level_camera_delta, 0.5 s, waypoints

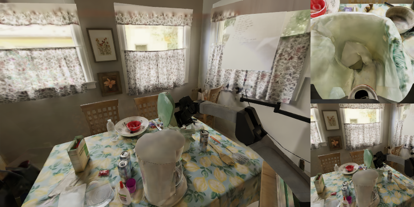R 161 475 729, -27 74 62, 92 -1 40, 51. Camera 662, -2 36 93, 100 7 0

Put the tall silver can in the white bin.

R500497500500500500513
